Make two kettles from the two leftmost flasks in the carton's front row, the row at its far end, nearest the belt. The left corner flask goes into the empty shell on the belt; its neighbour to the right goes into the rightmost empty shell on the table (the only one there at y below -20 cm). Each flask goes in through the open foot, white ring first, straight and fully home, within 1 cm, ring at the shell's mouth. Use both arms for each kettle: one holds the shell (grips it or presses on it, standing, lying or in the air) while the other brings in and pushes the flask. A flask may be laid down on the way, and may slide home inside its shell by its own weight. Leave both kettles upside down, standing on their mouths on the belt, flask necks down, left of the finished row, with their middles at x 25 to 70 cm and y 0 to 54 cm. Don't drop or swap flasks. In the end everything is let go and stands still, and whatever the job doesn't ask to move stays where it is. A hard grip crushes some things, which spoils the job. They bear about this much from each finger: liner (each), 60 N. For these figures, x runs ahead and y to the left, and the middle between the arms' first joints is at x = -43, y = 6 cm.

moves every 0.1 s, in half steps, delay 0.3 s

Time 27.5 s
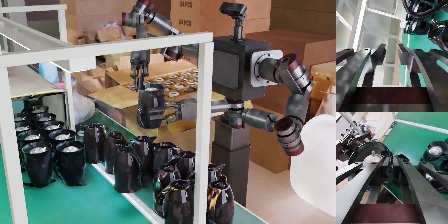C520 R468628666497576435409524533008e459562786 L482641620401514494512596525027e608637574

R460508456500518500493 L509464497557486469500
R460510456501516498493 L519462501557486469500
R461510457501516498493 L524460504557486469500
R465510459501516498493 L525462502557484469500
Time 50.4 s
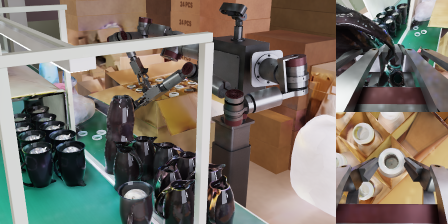C520 R474670802542591492481500402058e461597866 L457656674426562527546517587011e566620607

R490384476499502502490 L507496486487506505490
R489400452497506501490 L508496484487506505490
R491416434499510502490 L507498483485506504490
R500446413501510503490 L507498483485506504490
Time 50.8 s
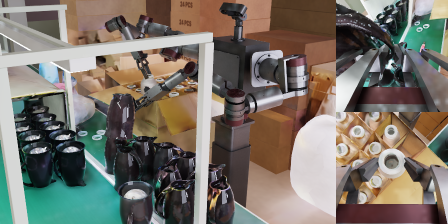C520 R473648801542591492479501402058e458593860 L459656671425562524549528582011e567619605

R510468396501510503490 L508496484485506504490
R522488385502508501490 L507496483485504504490
R530500380501506503490e489444420 L507496483485506504490
R534506381502506504490e492446415 L508496484485506504490
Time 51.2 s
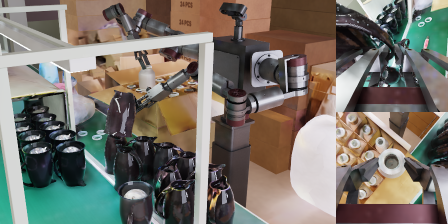C520 R472633786540591488471500404058e453582848 L460655668424562521552538576011e568618603

R536506379502508504490 L507496483488506504490
R536508379502506504490 L507496483487506505490
R534510381502506504490 L507498483485506504490
R527526393502504504490 L508498484485506504490
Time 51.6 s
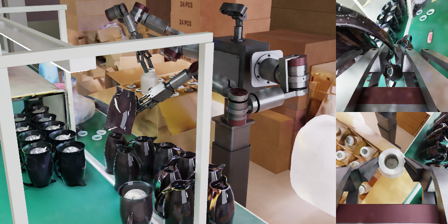C520 R478632761537592486464500407058e450572832 L462655665423561518554548569011e569617601

R518542401504504505490 L508496484486504503490
R502568419504502508490 L507496483485506504490
R490586433504500508490 L508496484487506505490
R479602445506500509490 L508498481487506505490
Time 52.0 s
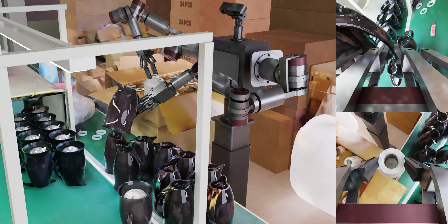C520 R484636737534593485459500409058e450567812 L464654662422561515556556561011e570616598

R474614453507500512490 L507498483485506504490
R475616462507500514490 L507496483485506504490
R479612467510500517490 L508496484485506504490
R486606478513498523490 L508496484485504504490
